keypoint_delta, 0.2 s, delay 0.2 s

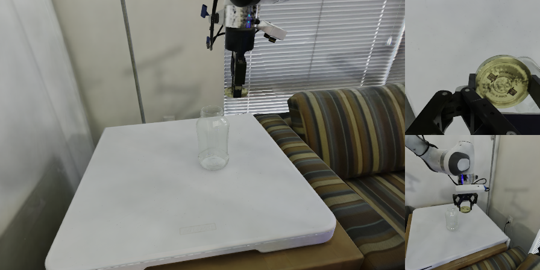R 87 228 669, -3 100 3, -4 3 -100, 65. Camera 422, -2 48 88, 100 4 0

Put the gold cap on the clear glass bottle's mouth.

R435456435504502455505497534
